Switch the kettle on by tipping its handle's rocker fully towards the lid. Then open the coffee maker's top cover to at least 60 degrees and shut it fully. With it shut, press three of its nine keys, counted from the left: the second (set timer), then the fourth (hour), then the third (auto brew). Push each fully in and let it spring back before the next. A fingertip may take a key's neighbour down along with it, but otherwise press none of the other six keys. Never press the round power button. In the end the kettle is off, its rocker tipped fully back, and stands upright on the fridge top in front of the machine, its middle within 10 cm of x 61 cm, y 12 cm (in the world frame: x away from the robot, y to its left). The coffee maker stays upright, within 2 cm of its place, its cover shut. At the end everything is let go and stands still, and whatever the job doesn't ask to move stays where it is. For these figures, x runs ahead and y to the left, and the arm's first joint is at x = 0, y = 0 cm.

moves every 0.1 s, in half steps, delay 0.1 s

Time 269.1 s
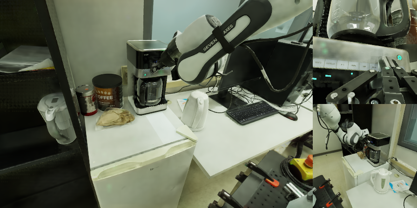C533 R498567422450569553427500432000e593471320

R498500504
R498500504
R497498506
R495498509
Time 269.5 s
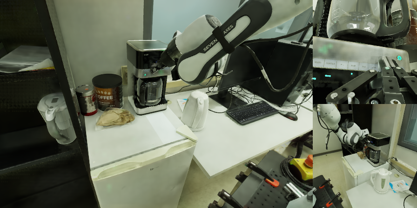C533 R498567422450569553427500431000e593471320

R495498509
R495498509
R495498511
R497498510
R497498510
R497498510
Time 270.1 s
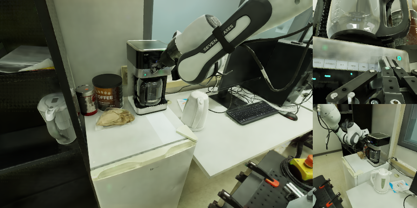C533 R498567422450569553427500431000e594471320

R497498510
R497498510
R510498483496502498500
R523498455493500495500
R525498453493500495500
R550498442487502489500
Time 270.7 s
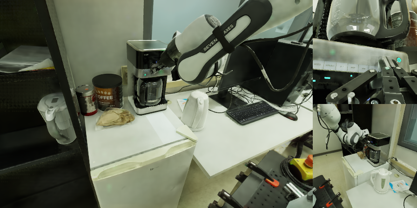C533 R498568421451570552428500431000e594470320

R578502437480504486500
R578500443483506488500
R594502456480508486500
R603508465478510484500
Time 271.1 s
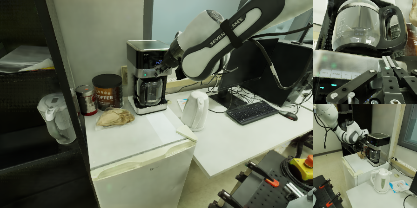C533 R504569418457577547427500432000e598468317

R614516471474512483500
R589510472481510488500
R587510472481510488500
R587514470478512486500
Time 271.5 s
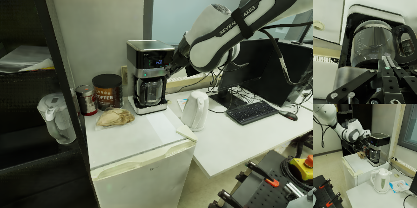C533 R517572418466584542423501436000e603466314

R600520473474514483500
R580512477481510488500
R583512483481516490500
R583514485479520490500
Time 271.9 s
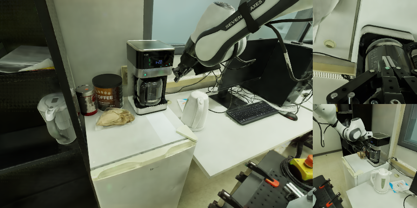C533 R529575418476591534419501441000e605465313

R577514486481522492500
R578514491481534496500
R576516494484544498500
R578520495484552500500
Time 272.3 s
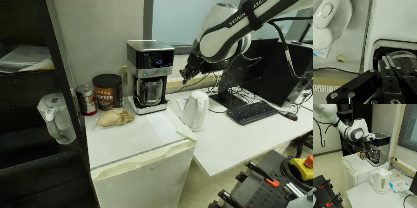C533 R540579419484595528414500450000e607465314

R580524497486556500500
R580526499486558500500
R581532501486558498500
R556524496490542499500
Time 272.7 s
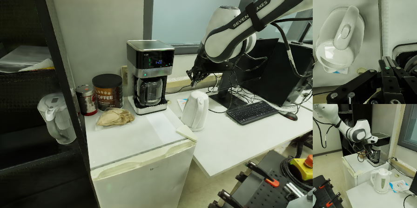C533 R554583421493597523403499476000e608465315

R548524499492540499500
R542522497492538499500
R542520499492538499500
R532514498494530499500
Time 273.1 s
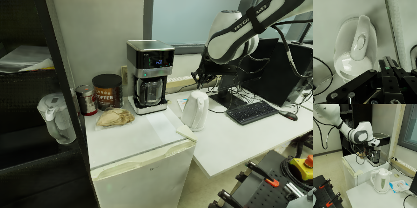C533 R560586422497598521400499491000e608465316

R528512499494526499500
R526512497494524499500
R524512495494522499500
R522510496496522500500
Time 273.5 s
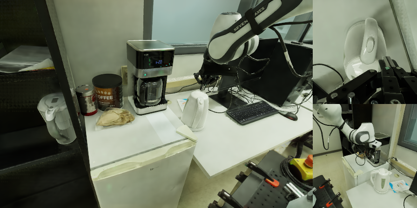C533 R564587423500598518400500502000e608466318

R519510494496520500500
R519510494496520500500
R519510494496520500500
R515508492496516500500
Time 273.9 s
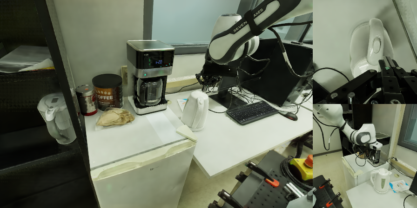C533 R568589424502599516400500509000e607466319

R509504491496512500500
R503502490498510500500
R499500490498508502500
R499500488498508502500
